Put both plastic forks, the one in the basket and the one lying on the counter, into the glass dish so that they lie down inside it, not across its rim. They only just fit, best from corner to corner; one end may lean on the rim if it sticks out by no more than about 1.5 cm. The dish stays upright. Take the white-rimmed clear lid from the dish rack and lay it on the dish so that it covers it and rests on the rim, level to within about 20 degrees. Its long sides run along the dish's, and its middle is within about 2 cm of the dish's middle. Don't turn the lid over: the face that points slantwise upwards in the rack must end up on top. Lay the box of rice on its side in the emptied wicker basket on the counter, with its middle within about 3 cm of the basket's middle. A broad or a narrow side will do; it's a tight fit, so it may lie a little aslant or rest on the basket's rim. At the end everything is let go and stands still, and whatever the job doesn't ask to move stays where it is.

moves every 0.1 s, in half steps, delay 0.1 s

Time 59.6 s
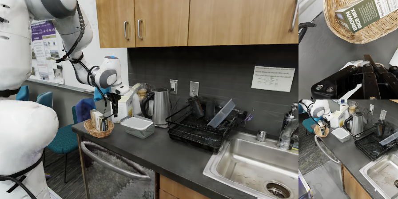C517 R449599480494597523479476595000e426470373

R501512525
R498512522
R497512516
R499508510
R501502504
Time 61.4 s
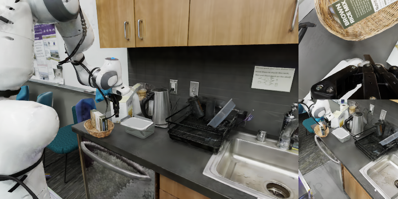C517 R450600483495597524479475594000e426472376

R497500495
R497500495
R499500496
hold
hold
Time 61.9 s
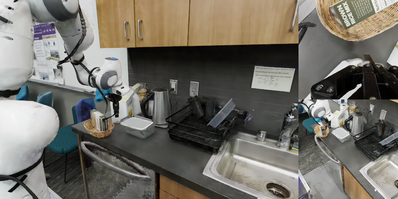C517 R450600483495597524479475595000e425472376

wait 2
R500526500
R499550502
R501568504
R505578510
R516566517
R523550521
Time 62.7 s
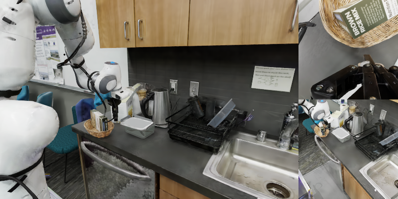C517 R448607481494597523480476595000e426473378

R530530527
R532518534
R533512539
R531512538
R524514532
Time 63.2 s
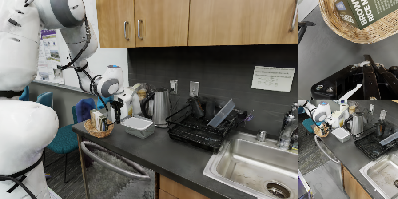C517 R452610482495597524480476595001e427475381

R515516527
R500496521
R489474516
R484440512498498499524
R481408507498498499524
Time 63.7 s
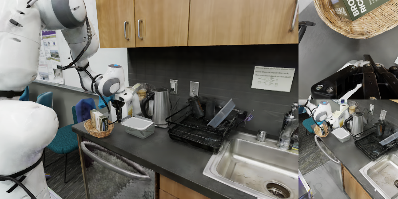C517 R453608484495597525480475595002e428475380

R484400504498498499540
R490404499498498499534
R499440496497500497525
R506472495495500496516
R507496496495500496508
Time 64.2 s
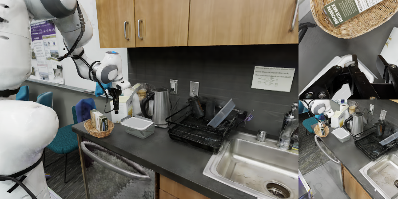C517 R449592485493596526480473594042e425470372

R507508498495500496500
R506510500495500496500
R506510500495500494500
R506508502
R503508505
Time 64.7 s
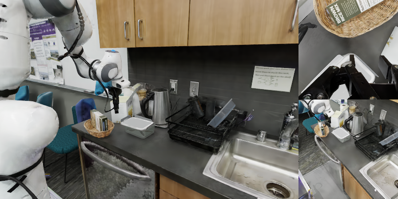C517 R449591484494597524480475595046e425469371

R503506505
R503504505
R504502507
R502500507
R502498507
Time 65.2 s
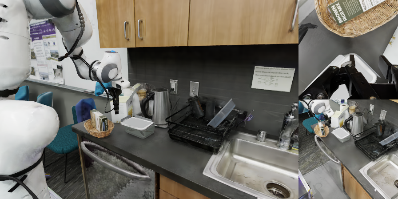C517 R450592484495597523479476595046e425470372

R501498504
hold
hold
hold
hold
R497526495499500502460
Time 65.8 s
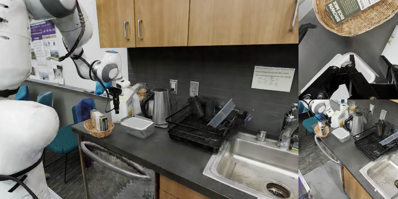C517 R450592485495597524479476595046e425470373

R496552493499500502460
R495570490502500501460
R496576493504500501467
R493566494506498502476
R494554498506498502486
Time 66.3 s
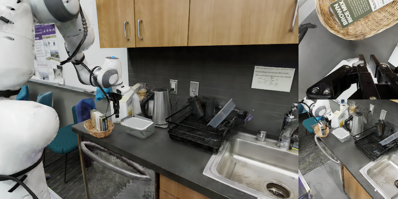C517 R450601483495598521480478595011e426472377

R496540499506498502495
R498530499506498502500
R500524500508498502500
R500518500508498502500
R502516501508500500500
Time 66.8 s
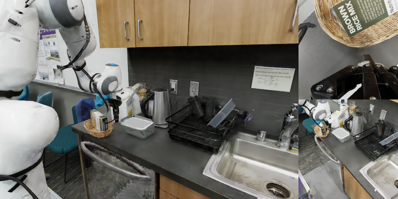C517 R449609483495598521479479595001e426475381

R502516501506500500500
R501518498506500502500
R501518498506498502500
R500512500506498502500
R502506501508498502500
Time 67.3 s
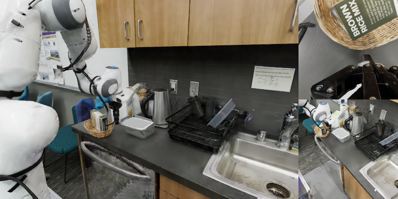C517 R449612483495598521479479596001e427476383

R502502501508500502500
R502500501508500502500
R502500501506500500500
R502500501506498500500
hold
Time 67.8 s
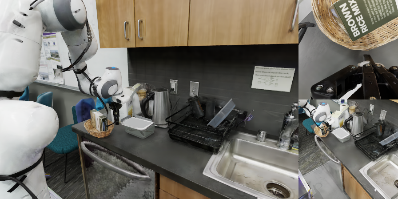C517 R449612484495597522479477595001e427477383

R499500496
R499500496
R499498498
R499496498
R499496498
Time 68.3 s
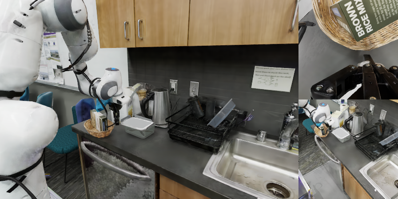C517 R449613483495597524479476595001e428477383

R501496498
R508496502
R515496504
R521496508
R522496511
R519496514
R516498515
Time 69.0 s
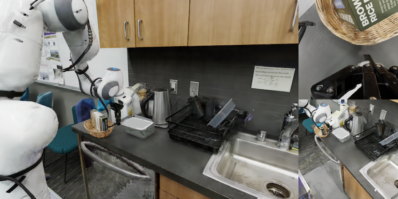C517 R452613483496597524479476595001e428477383

R516500517
R516502517
R512502516
R508504515
R504506514
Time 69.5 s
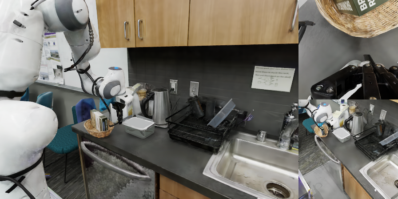C517 R454612484496597525479475594001e429477383

R501508511
R501508511
R501508511
R502508509
R502506507
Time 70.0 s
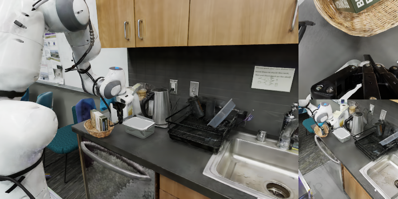C517 R454612485496597525479475594001e429477384

R501504502
hold
hold
hold
hold
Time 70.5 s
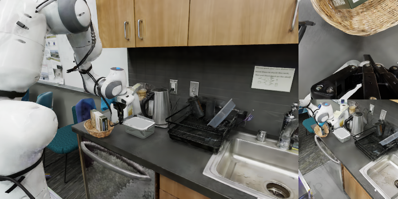C517 R455613486495597524479476595001e430478385

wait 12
R491496495
R483494495
R479480494
R479466494
R481438493
R482416491
R484402489500504500540
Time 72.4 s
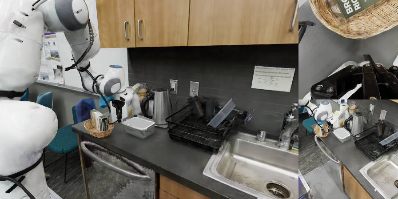C517 R452608486494597524478475594001e429476382

R487396488499504498540
R490412485499504498540
R492430485497504497540
R496462486497504497540
R501484490497504495531
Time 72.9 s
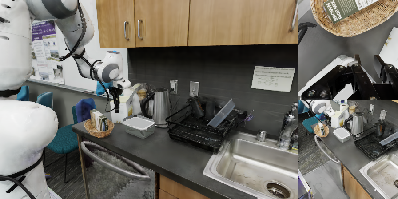C517 R450591486492597525478474594034e426470373

R502500492497504495522
R504506495497504495514
R503504497497504495505
R503502497499504496500
R502502499
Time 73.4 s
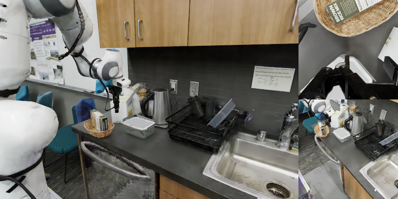C517 R450590485493597524478475594061e425469371

hold
hold
hold
hold
hold
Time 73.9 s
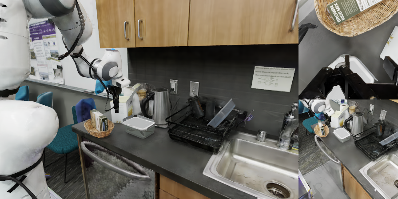C517 R450590484494597523479476595061e425469371

hold
hold
hold
hold
hold
hold
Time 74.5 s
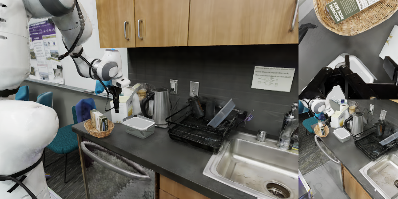C517 R450590485495597524479475595061e425469371

hold
hold
hold
hold
hold
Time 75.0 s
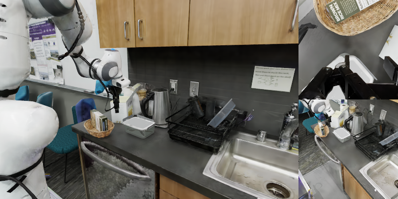C517 R450590485495597524479475595061e425469371

done
